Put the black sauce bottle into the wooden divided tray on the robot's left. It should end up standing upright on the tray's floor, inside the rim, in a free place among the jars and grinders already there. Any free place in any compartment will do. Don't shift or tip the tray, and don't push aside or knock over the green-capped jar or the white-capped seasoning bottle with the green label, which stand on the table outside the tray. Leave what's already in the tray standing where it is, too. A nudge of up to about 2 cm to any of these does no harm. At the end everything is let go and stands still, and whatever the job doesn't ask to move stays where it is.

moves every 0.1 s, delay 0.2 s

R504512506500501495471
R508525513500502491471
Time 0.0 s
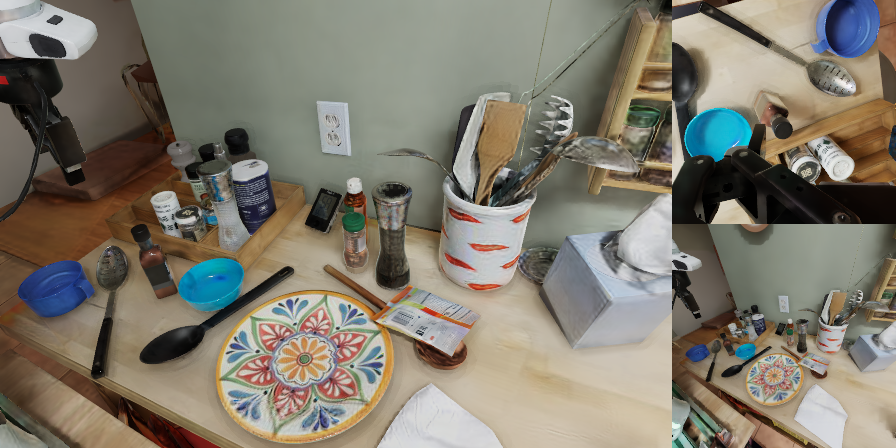C535 R396562378480597515429475566088e348492265

R512536517499504485473
R513542518498505481483
R511531511498505485493
R511528509498504485500
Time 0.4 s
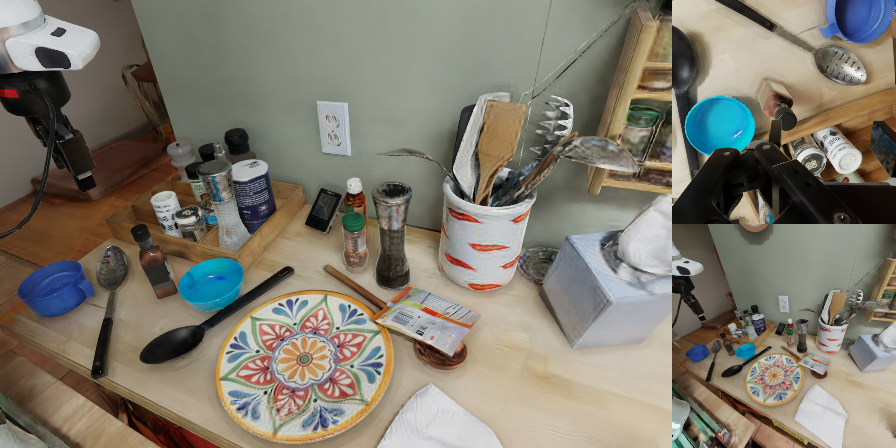C535 R398570382491598516428482567059e347492266

R513525507499505486500
R514525507499505486500
R512521505498504489500
R512518504498503492500
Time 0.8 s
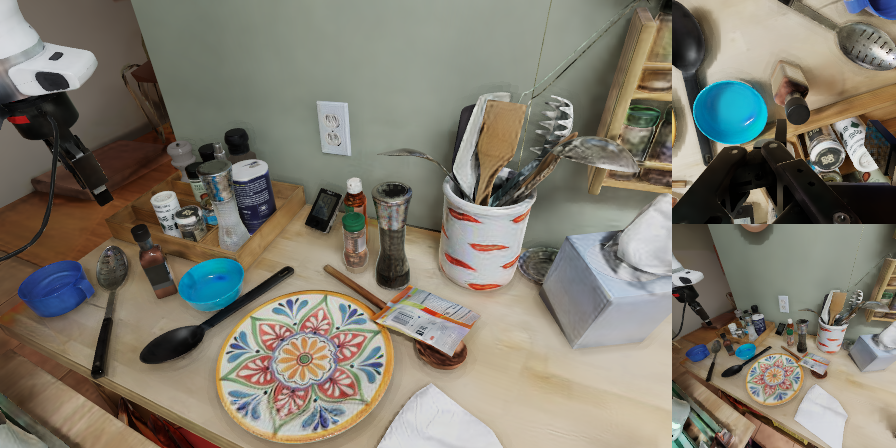C535 R400579385505599516429492570060e346490269

R511515503498503494500
R511513503499503495500
R510512502499502496500
R509512502499502496500
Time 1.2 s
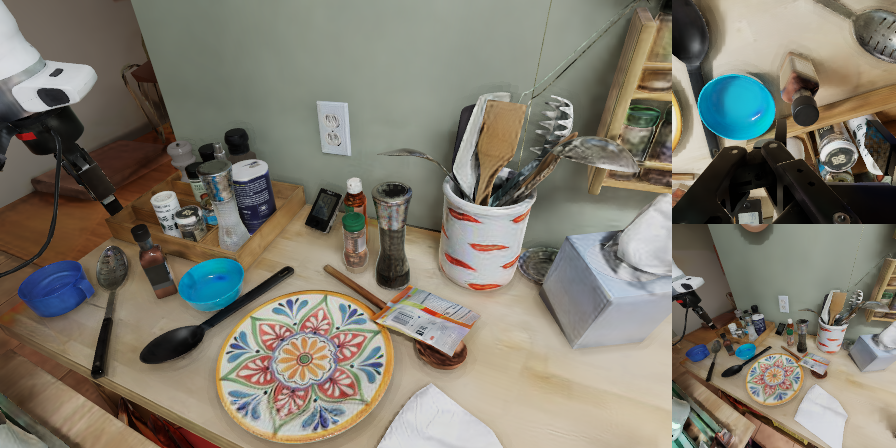C535 R401583387511598516429496571060e345489271

R509511502498502497500
R509511502498502496500
R508509501498502497500e495495515
R508506501499502497500
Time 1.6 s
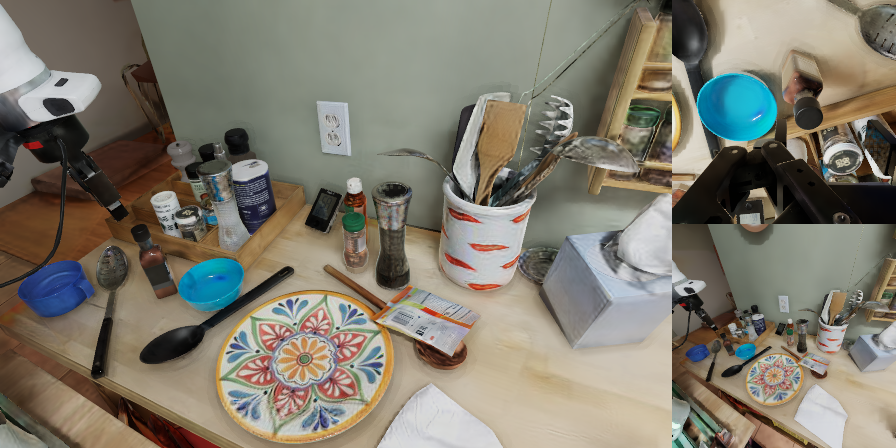C535 R402586387512598516430497571060e345488273

R507504500499502498500
R505502501
R504502501
R504501501
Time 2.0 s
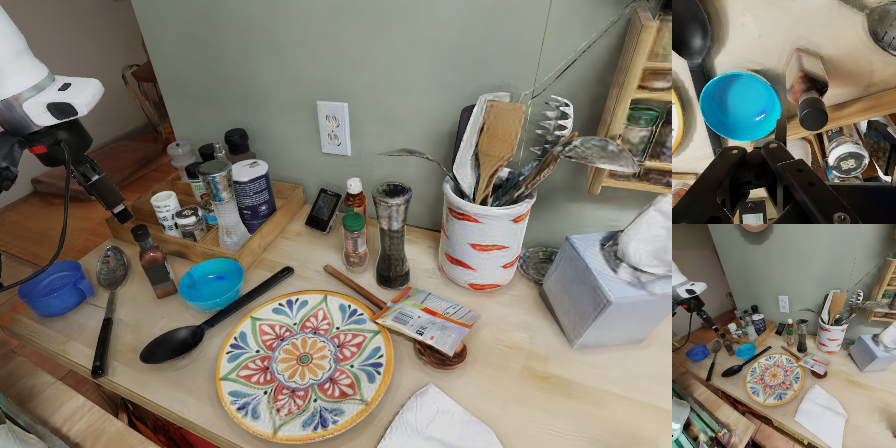C535 R402588387514598515430499571060e345487275

R504501501
R502501501
hold
hold
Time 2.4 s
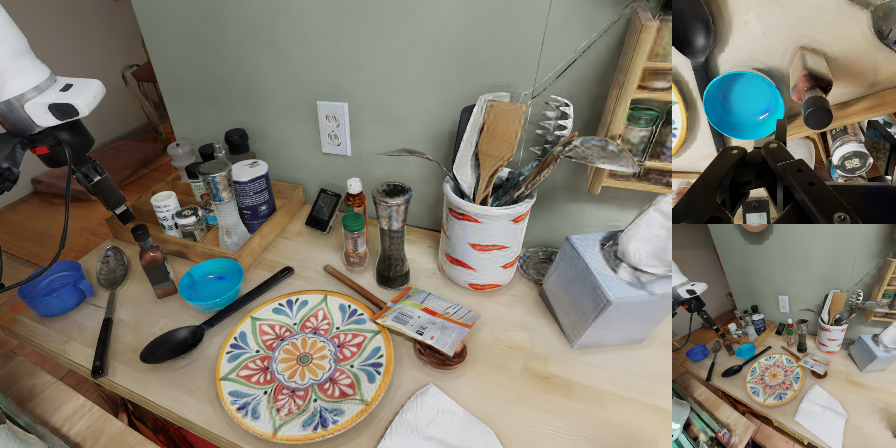C535 R404588387515598514431500572060e344487276

R499499501
R499498501
R499498501
R500498501
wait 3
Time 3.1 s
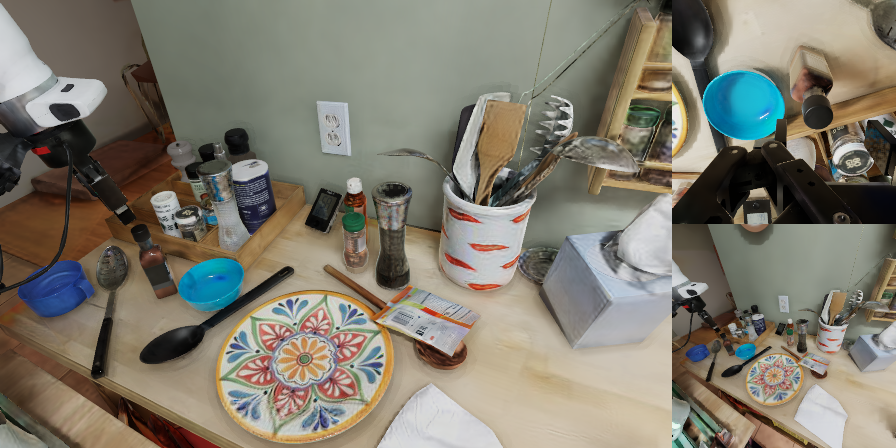C535 R404588387515598514431500572060e345486277

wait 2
R501510501
R503519503
R503519503
R503523502
R503523502
R503521501
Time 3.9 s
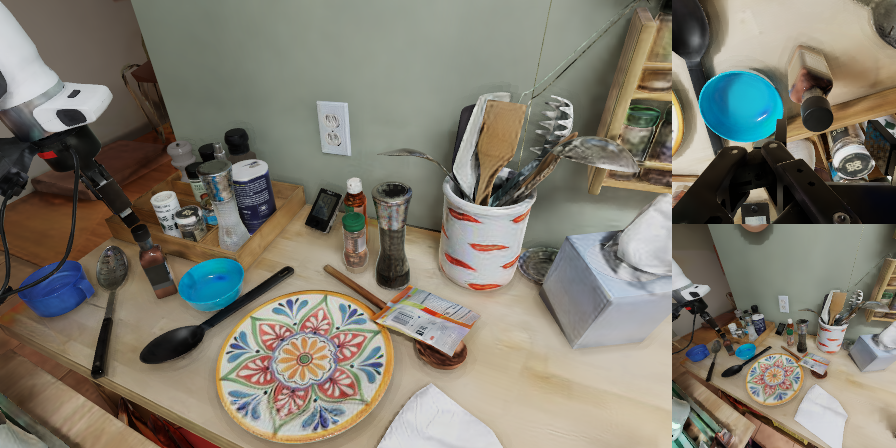C535 R404592389514598514431500572060e346484280

R503519501
R503517500
R503515500
R502513499
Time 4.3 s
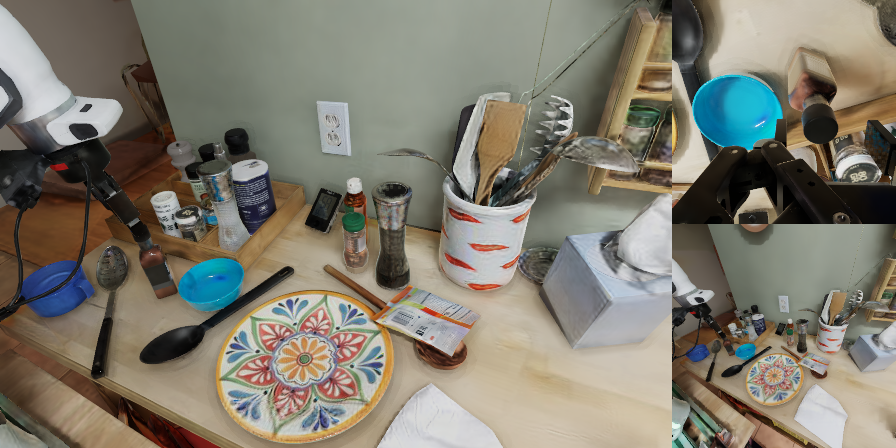C535 R405597389514598514431500572060e349482285

R502512499
R502512499
R502513499
R502510499
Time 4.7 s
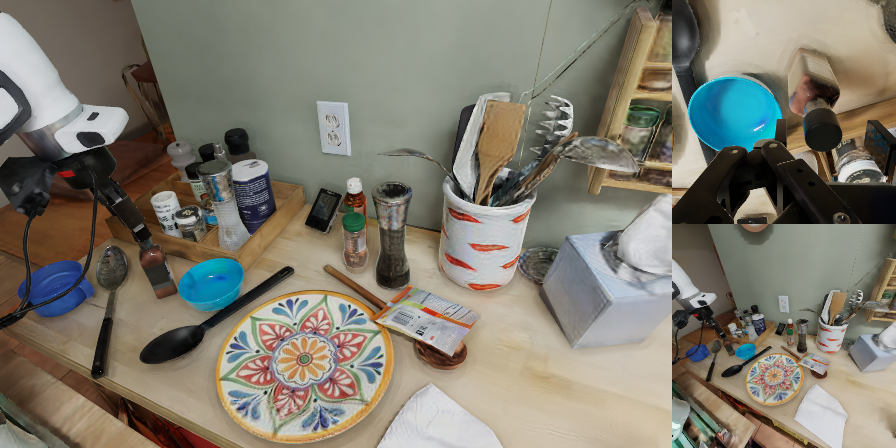C535 R405599390514598514431500572060e350480288

R501508498
R501505498
R501503498
R501503498
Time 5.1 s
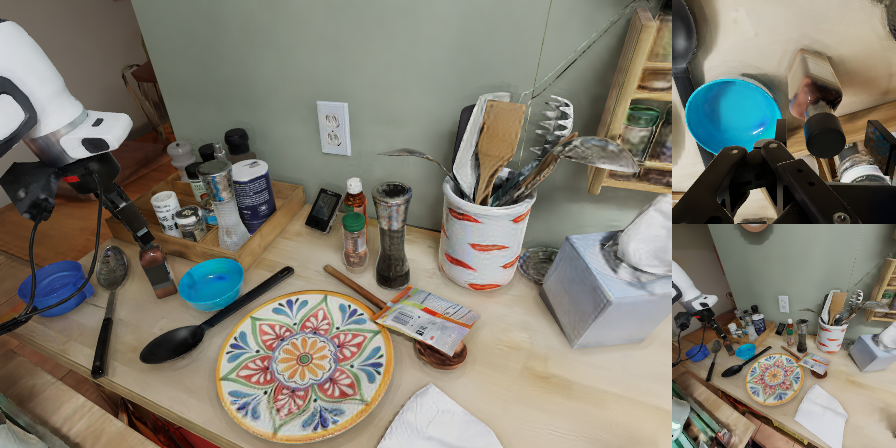C535 R406601390513598513431500572060e351479290

R501502498
R500503497
R500502497
R500501498
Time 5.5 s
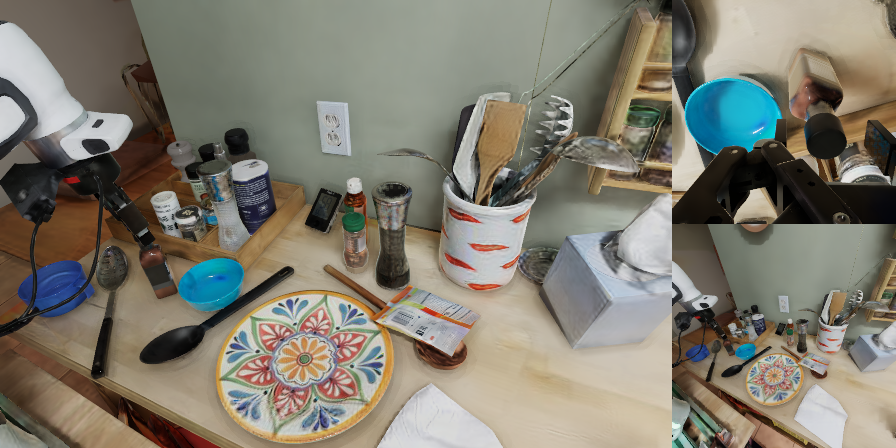C535 R406602390514598514431500572060e351479290

hold
hold
hold
hold
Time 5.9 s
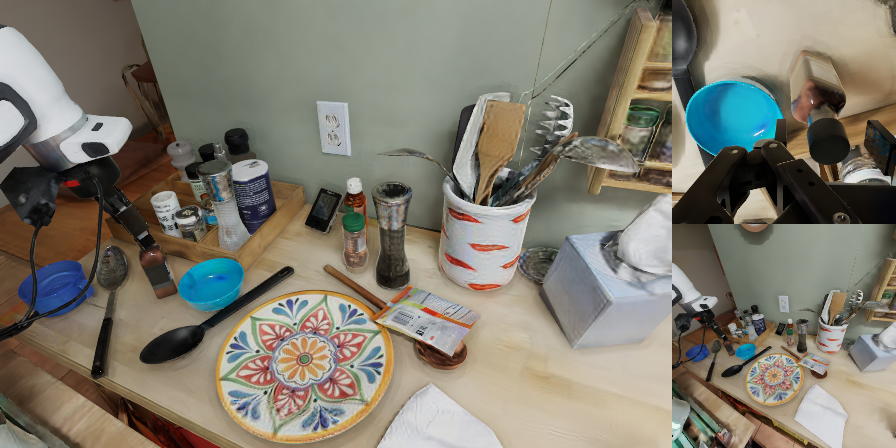C535 R406602390514598514431500572060e351479290

hold
R500499500500500500460
R500499500500500500460
R500499499500500500460
R500500499500500500460
R499500499500500500461
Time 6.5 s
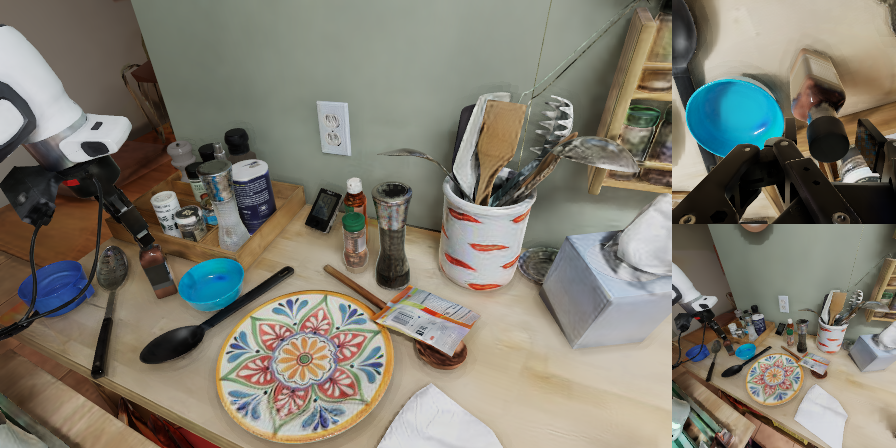C535 R406602390515598514431500572039e351479290

R499500499500500500470
R499500500500500500473
R499500500500500500473
R499500500500500500473
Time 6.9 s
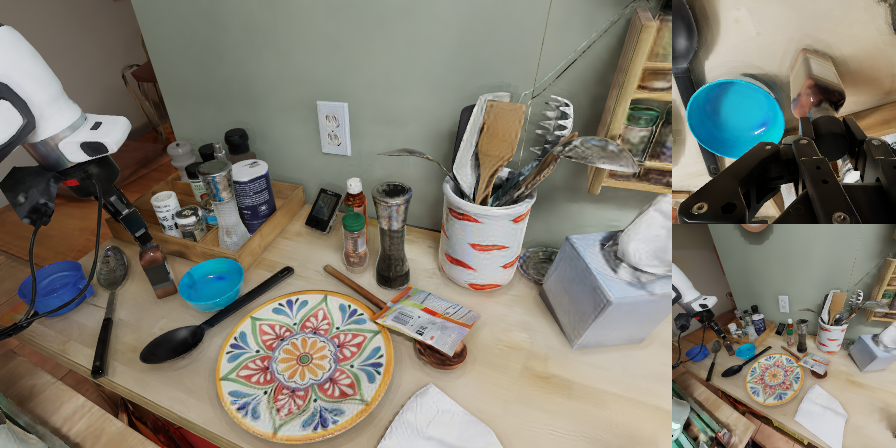C535 R406602390515598514431500572027e350480289

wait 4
R499488500
R499477500
R495460504500498500490
R490446510500496500490
R480442520500491500490
R470444528500486501490
R465457531500482501490
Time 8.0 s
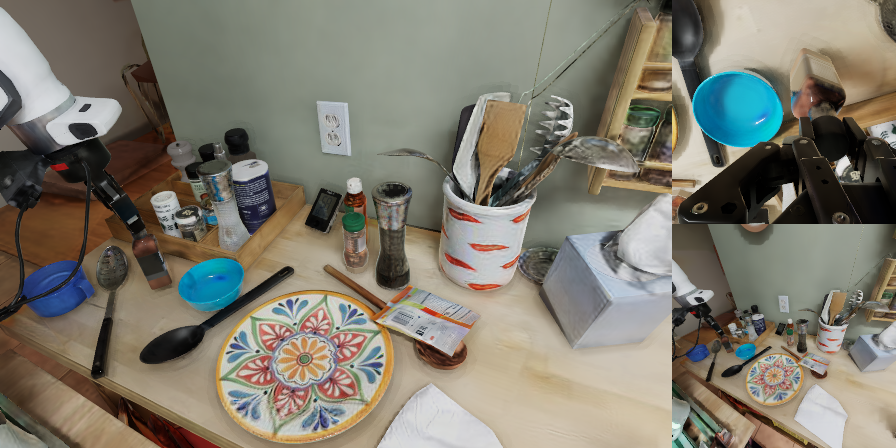C535 R404591391515598515430500571027e348483283

R464469533499480501490
R469480529498481501490
R470486531497480501490
R469489535497479502490
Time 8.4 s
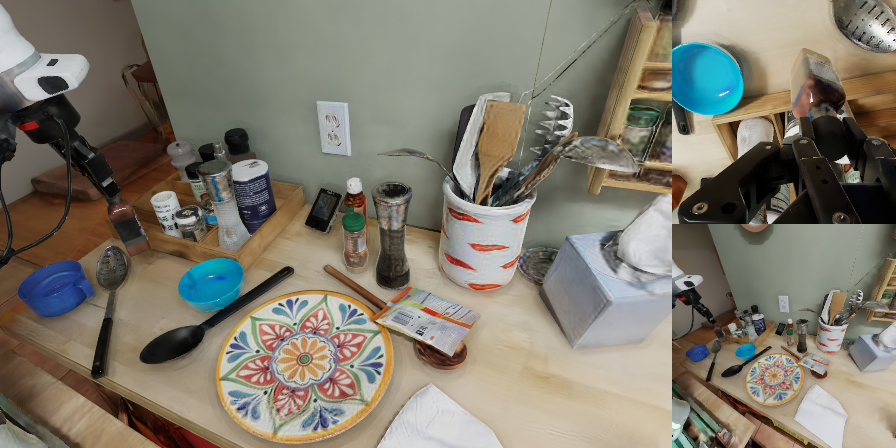C535 R393581400514597519420500560027e349484279

R473490534497481502490
R476492540497480502490
R478494546497479502490
R482495545498481501490
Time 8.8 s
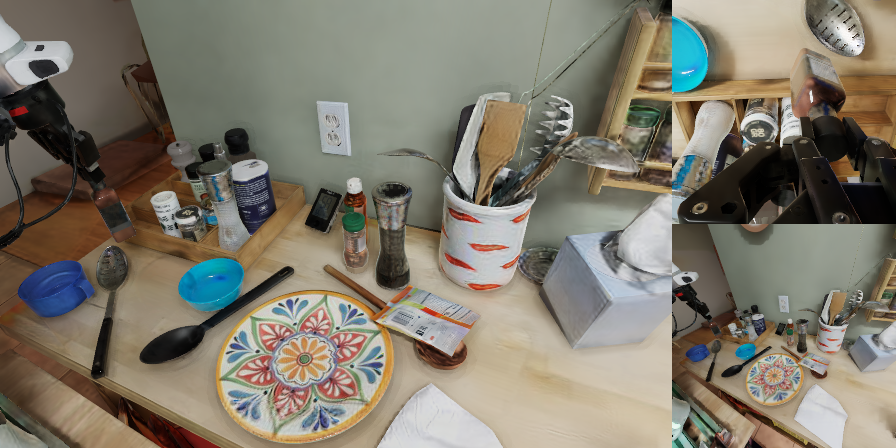C535 R385579407511597520411500545027e353481283

R489498551498481501490
R495501556499481501490
R500503554499482500490
R506506556499483500490
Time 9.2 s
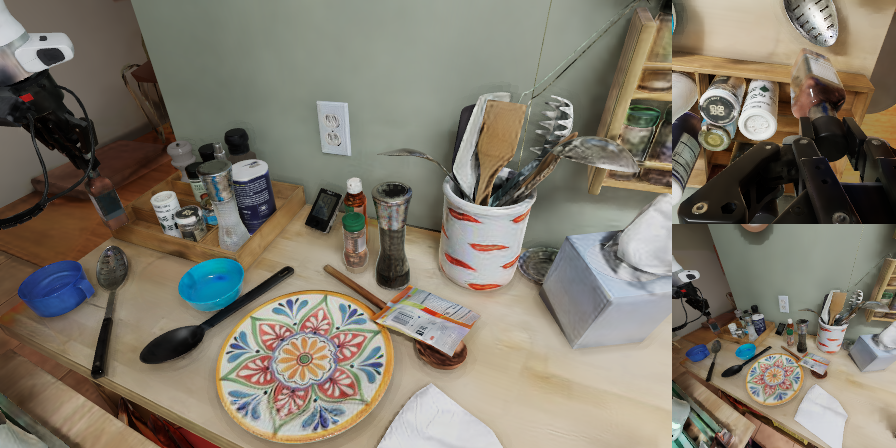C535 R380578417506598520405500530027e358477293

R513508558499484500490
R517508554500485500490
R522508552500489500490
R524508548500492499490
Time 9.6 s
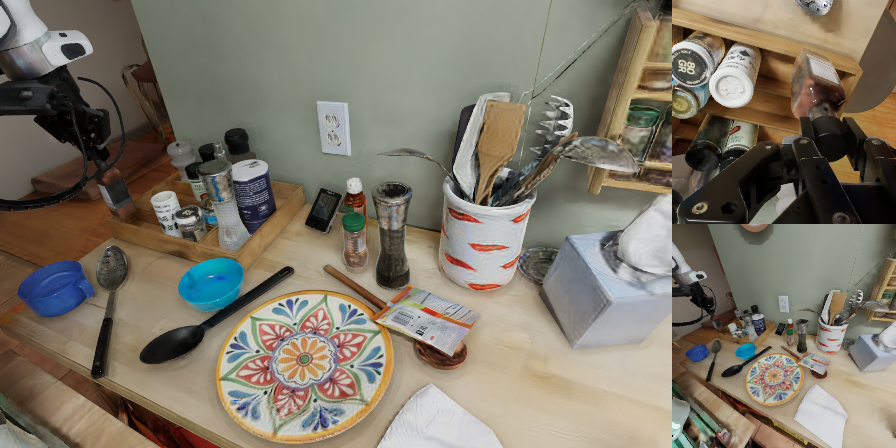C535 R379580430503598520401499516027e363475306

R523507544500494499490
R521505539500495499490
R517503531500496499490
R517502527501497499490
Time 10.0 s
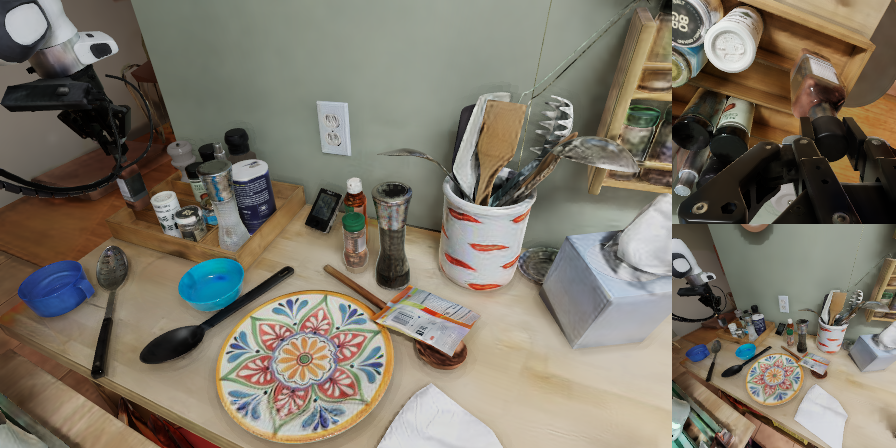C535 R382583439501598520401499512027e369474317

R516501524501497498490
R517501522501497498490
R516501522501497498490
R516501521
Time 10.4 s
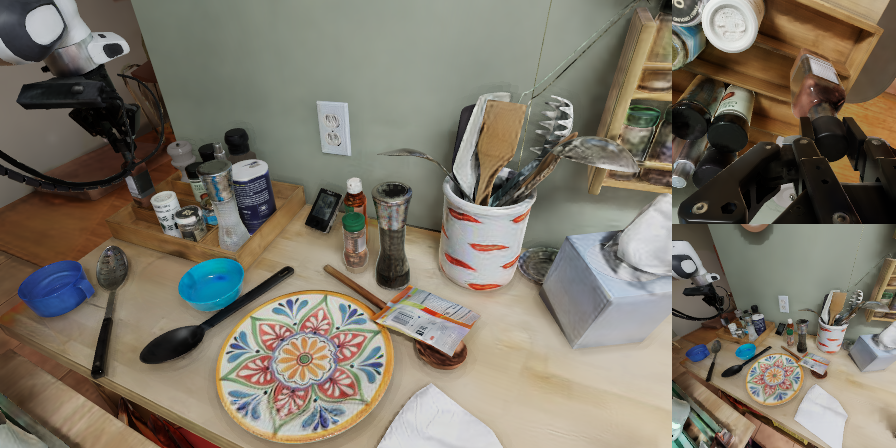C535 R384584443501598520401499511027e371475322

R516502521
R517502521
R516501518
R515500516
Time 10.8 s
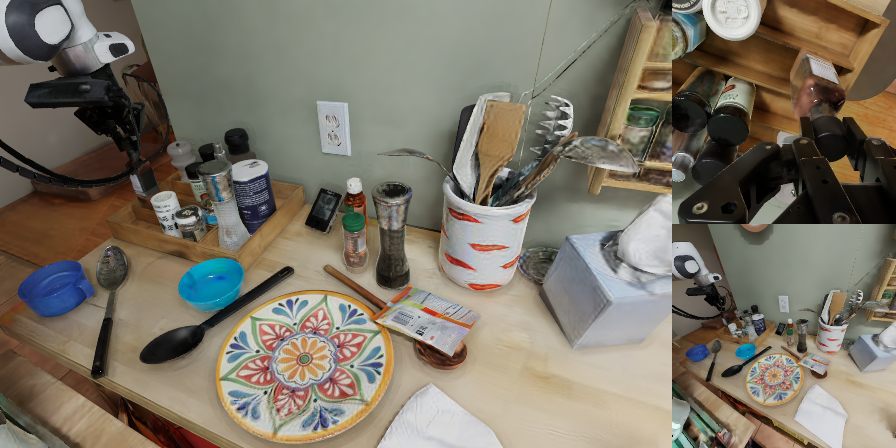C535 R385584446501598520401499511027e373475324

R513499514
R513499512
R513499511
R513499511
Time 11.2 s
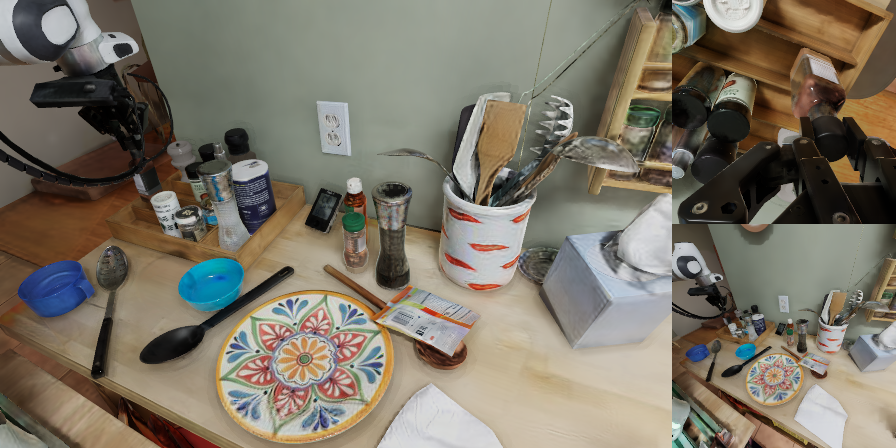C535 R385585447501598520401498511027e374475326

R511500509
R507500507
R503501504
hold
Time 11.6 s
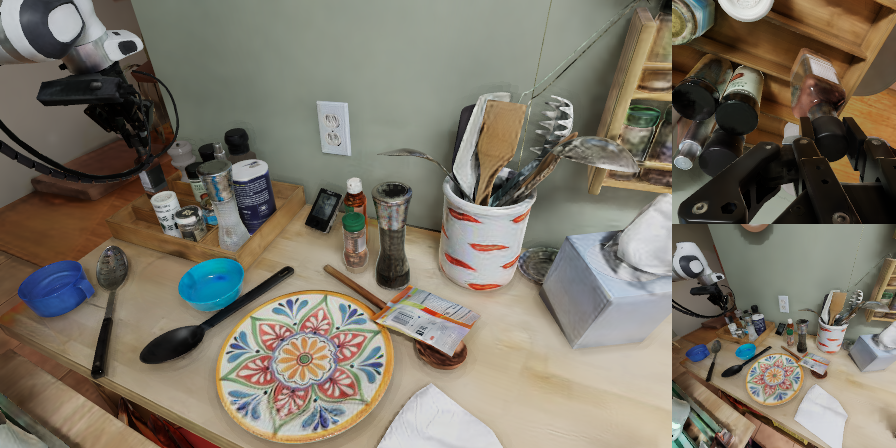C535 R388584450502598520401500510027e374476327

hold
R499499499
R499499498
R499499498
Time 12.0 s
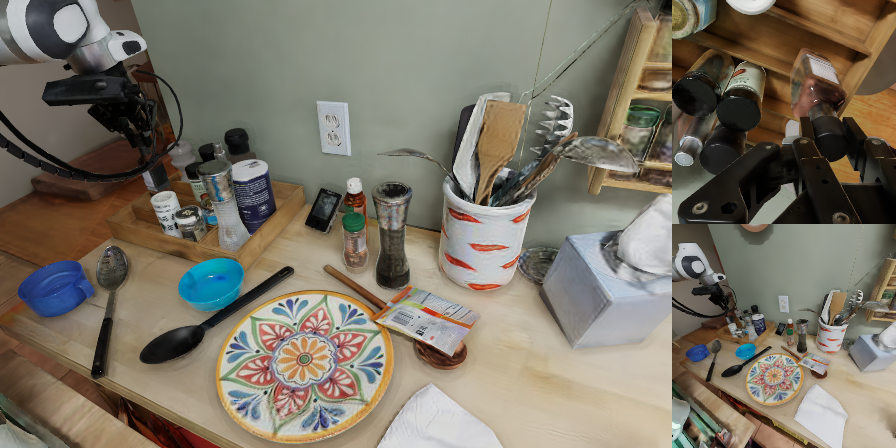C535 R389585450502598521400500509027e375476329

R499499498
R499499498
R499499498
R499499498
R499499498
R499505497
R498511496
R498517496
R498521496
R498524498
R498525499
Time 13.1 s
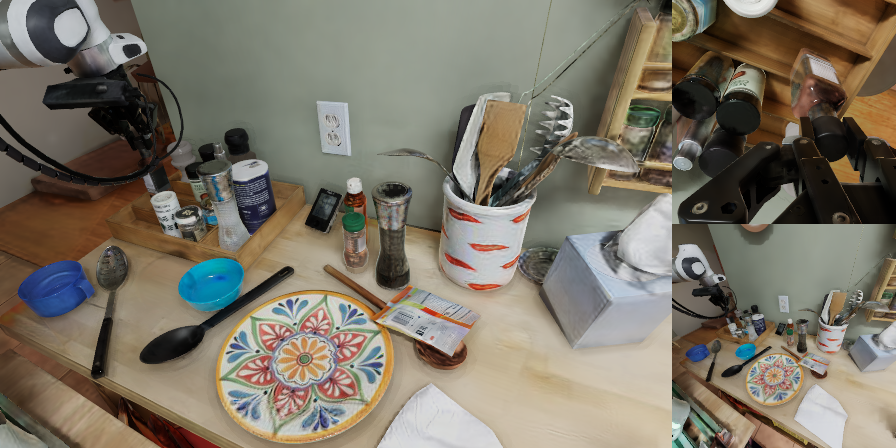C535 R389587450502598521400500509027e375476329

R498525500
R498523501
R498519501
R498517501
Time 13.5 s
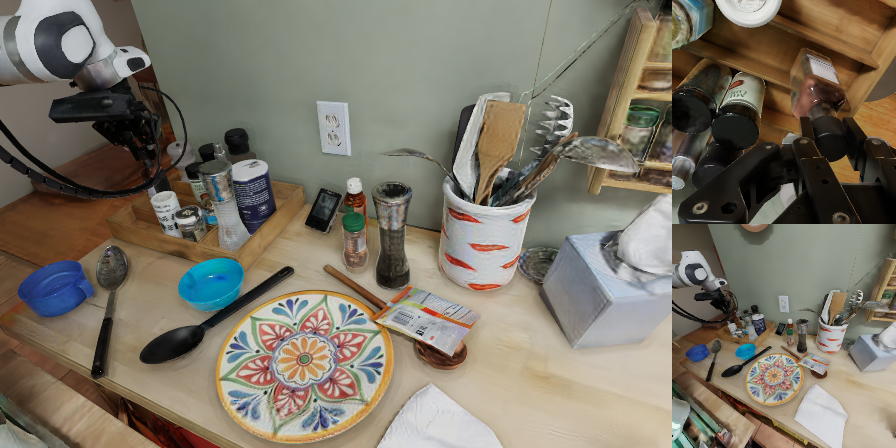C535 R389593449502598521400500508027e376477331

R498515501
R498514501
R498514500
R498514500499503501490
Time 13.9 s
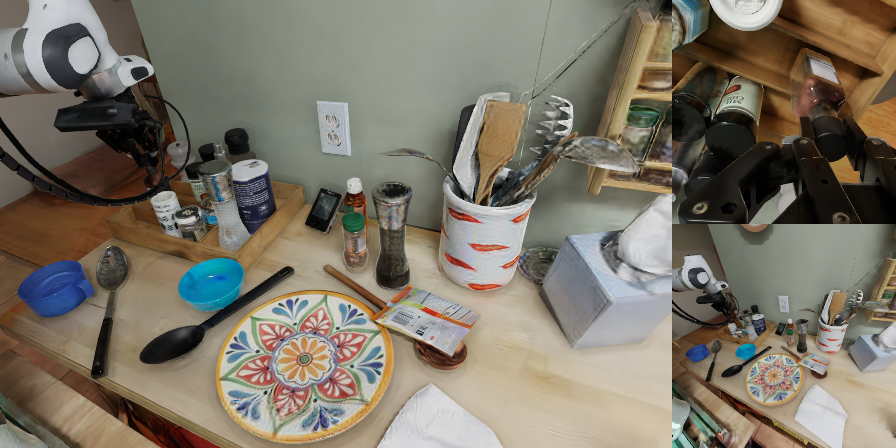C535 R389596449502598521400500507027e377477333

R498511500499503501490
R498509500500503500490
R499506501500503500490
R499505501500503500490
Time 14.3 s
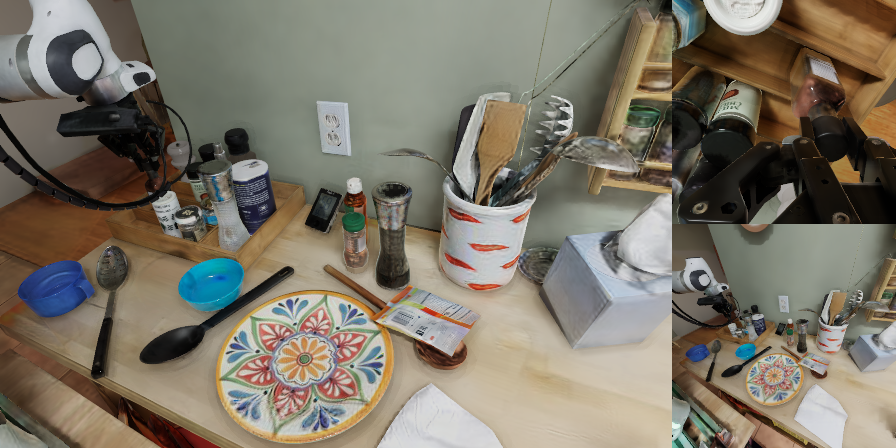C535 R388599449501598520400500506027e378478334

R498505500500503501490
R498505500500503501490
R498505500
R499504500
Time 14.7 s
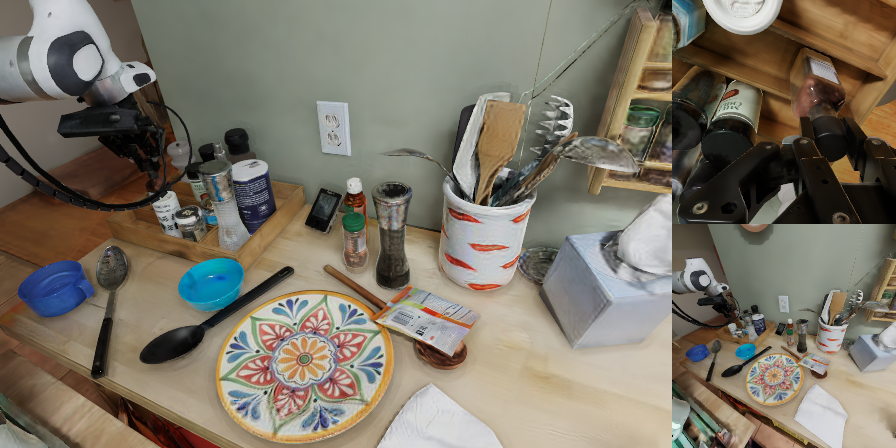C535 R388599449502598520400500508027e378478335

R499502500
R499502499
R499502499
R499502499
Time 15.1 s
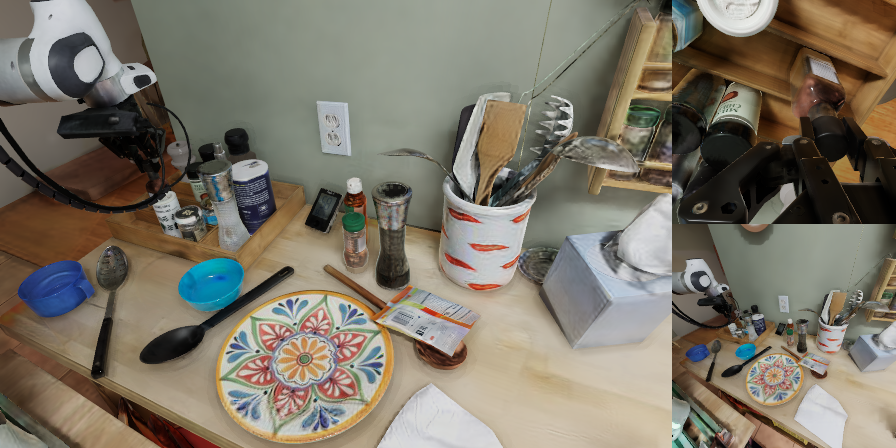C535 R388599450502598521400500509027e378478335

R499502499
R499502499
R499502499
R499502499
R499502499
R499502499
R499502499499500500533
R499502499499500500533
R500502499499500500533
R501500500500500500525
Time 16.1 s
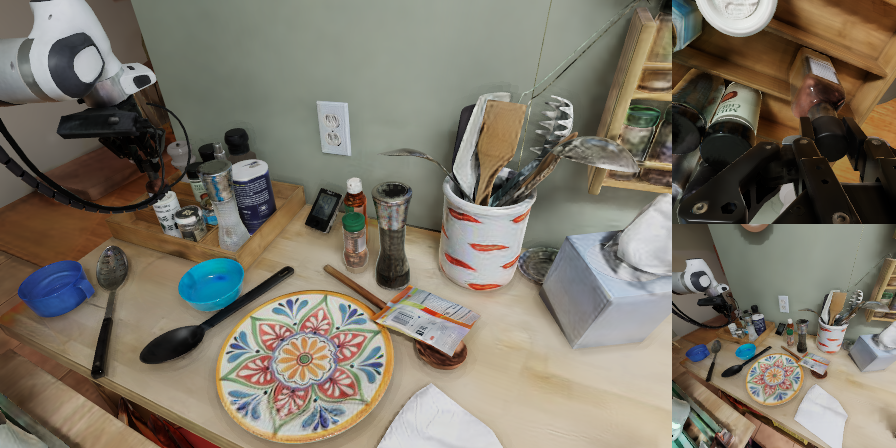C535 R388600449501598520400500509035e378478335

R503496502501500499516
R503495502501500499507
R503495501
R503495501
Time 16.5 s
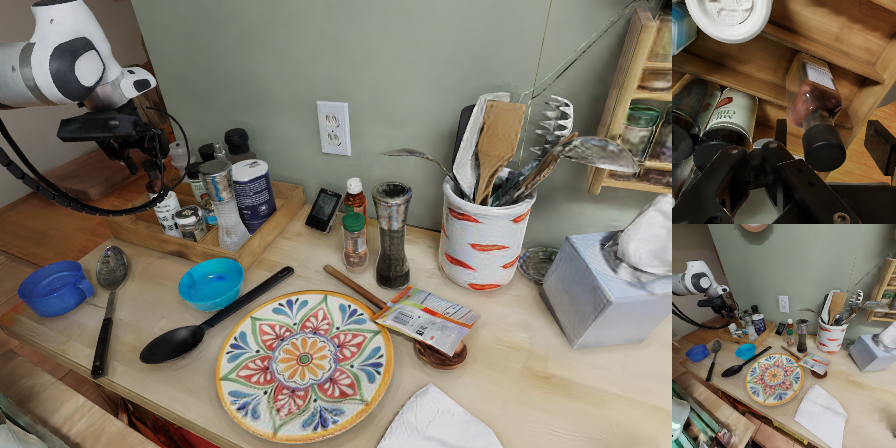C535 R387601449501598520400499509060e379478336

R503496501
R503496500
R502497500
R502498499
